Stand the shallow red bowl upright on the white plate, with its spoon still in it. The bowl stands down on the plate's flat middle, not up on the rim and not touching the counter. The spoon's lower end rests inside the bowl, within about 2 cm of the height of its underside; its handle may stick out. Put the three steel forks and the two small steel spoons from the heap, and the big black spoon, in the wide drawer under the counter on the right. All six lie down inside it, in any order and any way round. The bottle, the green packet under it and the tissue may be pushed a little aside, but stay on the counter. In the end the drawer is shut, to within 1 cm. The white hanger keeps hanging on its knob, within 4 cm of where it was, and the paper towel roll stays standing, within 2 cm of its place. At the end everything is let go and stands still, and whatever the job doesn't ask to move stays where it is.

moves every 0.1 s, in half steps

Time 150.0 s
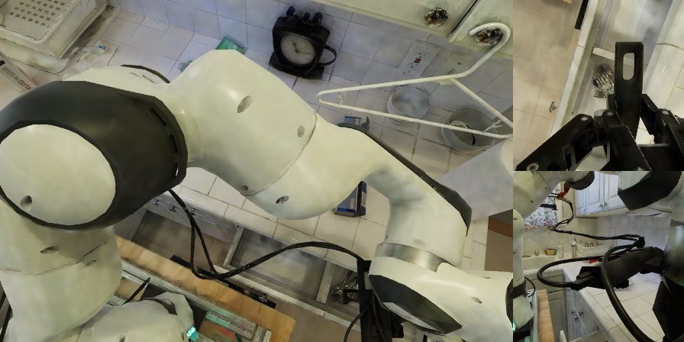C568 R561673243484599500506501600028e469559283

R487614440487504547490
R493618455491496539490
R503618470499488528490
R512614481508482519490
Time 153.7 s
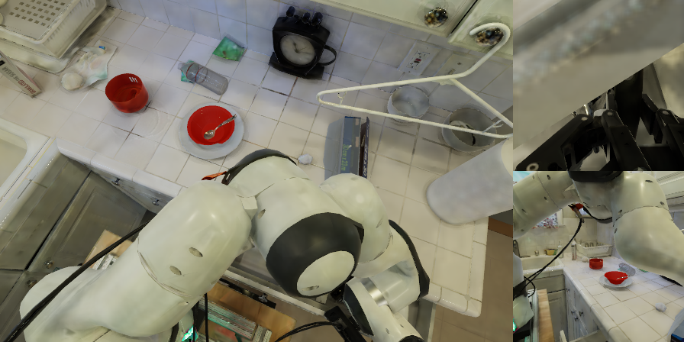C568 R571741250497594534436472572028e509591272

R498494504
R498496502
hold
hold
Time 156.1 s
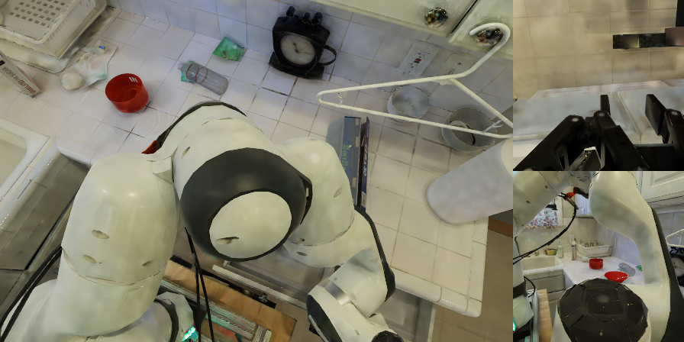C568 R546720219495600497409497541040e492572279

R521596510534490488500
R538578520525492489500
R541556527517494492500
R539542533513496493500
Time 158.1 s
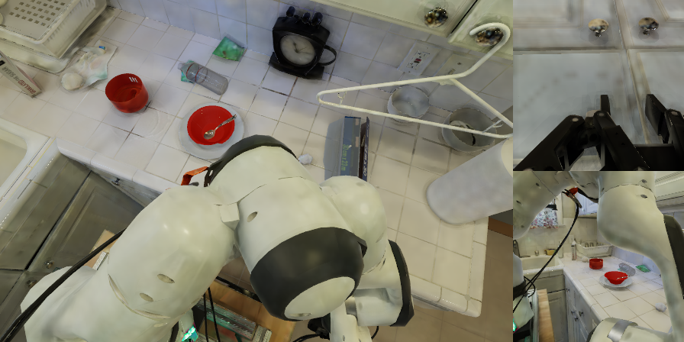C568 R563734259518585550407498536040e505579269

R535510542506502499500
R532510536506502501500
R529510528506502501500
R526510521506504501500e502526518
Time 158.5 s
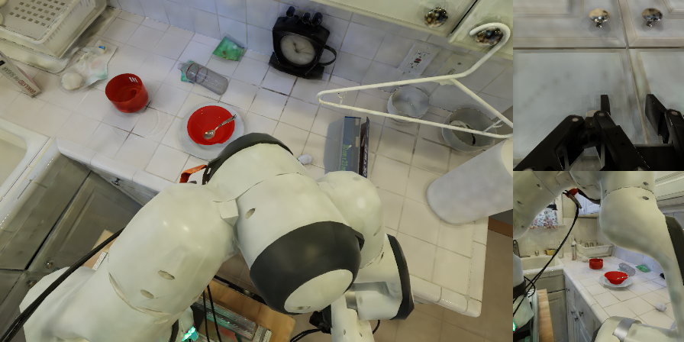C568 R564734262518584551406499535040e505579270

R524510519504504500500e502524518
R524510517
R522508517
R522508517
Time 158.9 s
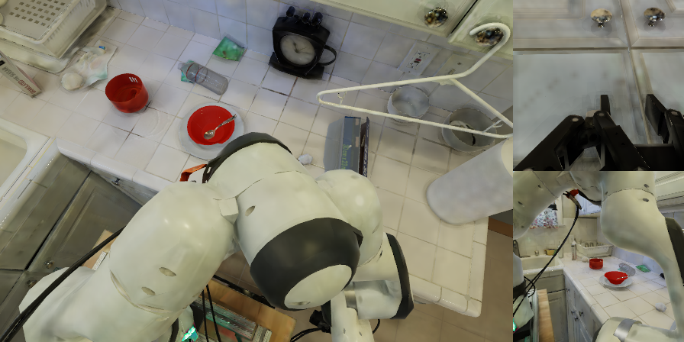C568 R564734262519584551407499536040e505580271

R520506518
R518504518
R516502520
R516500520
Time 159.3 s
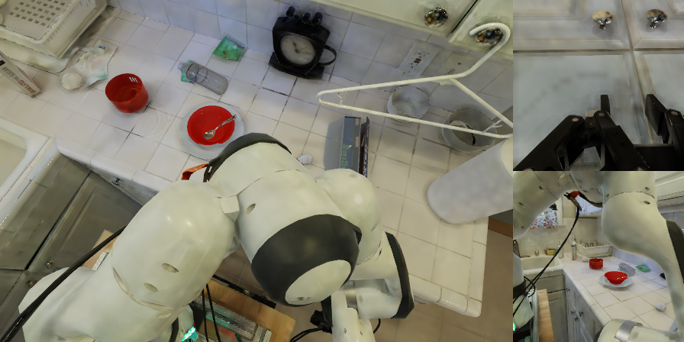C568 R565735262519584550407499536040e505581271

R516500520
R516500520
R496488479496502504540
R475474437487502505540
R460448407473502511540
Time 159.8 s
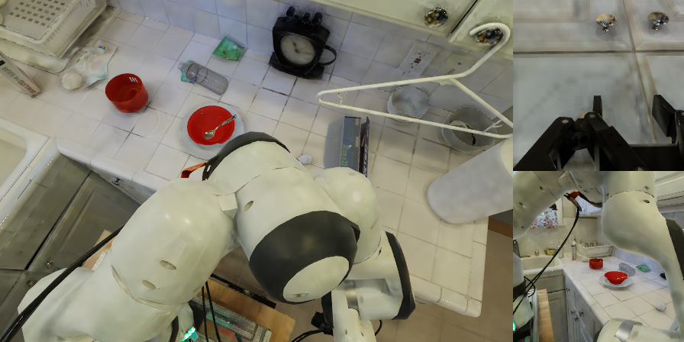C568 R565734259519586548407500537058e504580272

R443426385460502516535
R445410401458502517525e432418514
R450402428462502518515e424416515
R455420453470502515506
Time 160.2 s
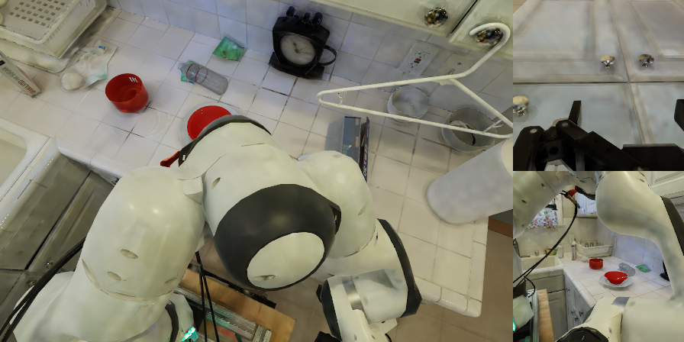C568 R561723245512595530407501537088e497573275

R460442465479502512500
R465466474487502509500
R471482474493502507500
R476490477495502506500
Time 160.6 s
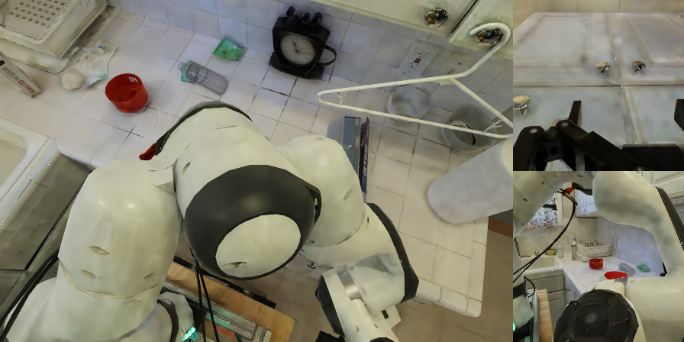C568 R559719243510597524407501536088e492569276

R480490478
R482490482
R484490482
R485490486
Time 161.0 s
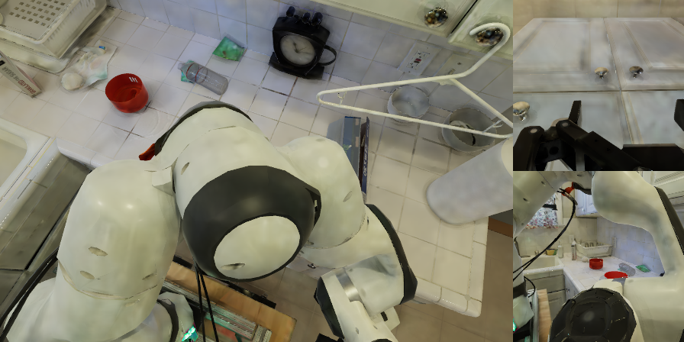C568 R557719241509597522407500537088e492568276

R491492493
R496494498
hold
hold
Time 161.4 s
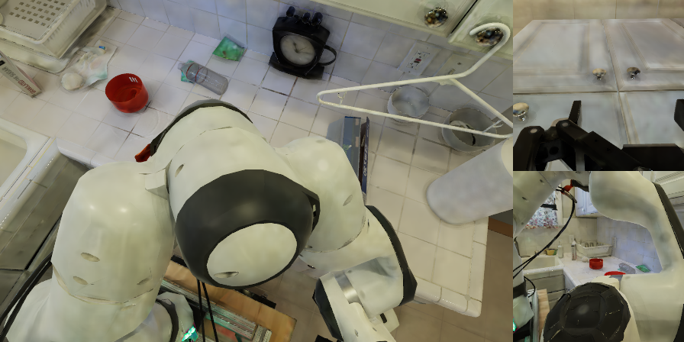C568 R556717241508597522407499537088e491567275

hold
R500504498
R500504500
R500504500
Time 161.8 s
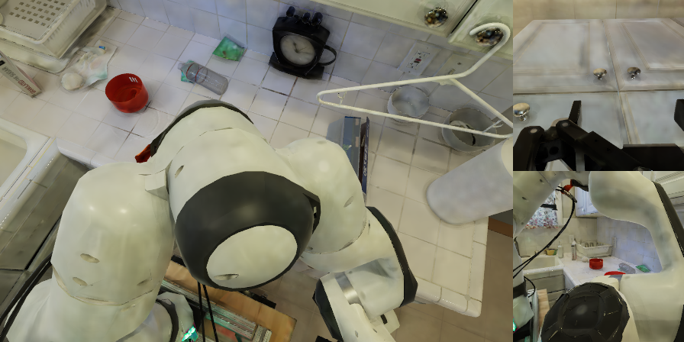C568 R556717241508597522407499538088e491567275

R500504502
R500504502
R500504502
R500504502
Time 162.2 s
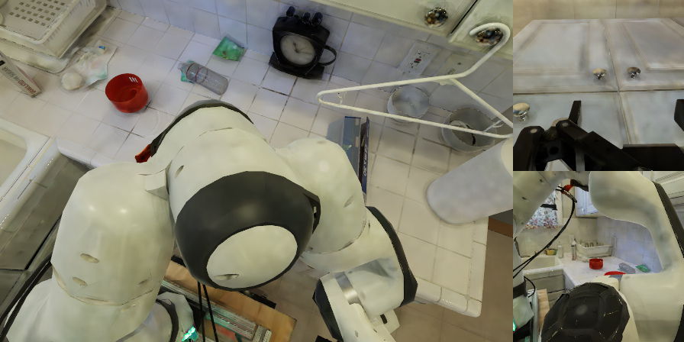C568 R556717241508597522407499537088e491567275

R500504500
hold
hold
hold
